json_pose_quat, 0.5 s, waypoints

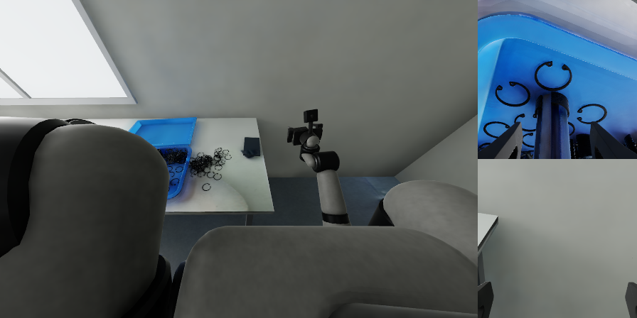R 592 -210 149, 99 -1 -11, 1 -99 16, 89. L 347 361 79, 19 12 -97, -47 88 2, 45. Base. Camera 64 59 477, 71 1 -71, 0 -100 -1
{"right": {"position": [0.592, -0.210, 0.149], "rotation": [0.055, 0.744, 0.056, 0.663], "gripper": 0.089}, "left": {"position": [0.347, 0.361, 0.079], "rotation": [0.109, -0.240, 0.964, 0.036], "gripper": 0.045}, "base": [0.000, 0.000, 0.000]}

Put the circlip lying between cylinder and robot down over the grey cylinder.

{"right": {"rotation": [0.055, 0.745, 0.057, 0.662]}, "left": {"position": [0.358, 0.364, 0.014], "rotation": [0.107, -0.237, 0.965, 0.032], "gripper": 0.046}, "base": [0.000, 0.000, 0.001]}
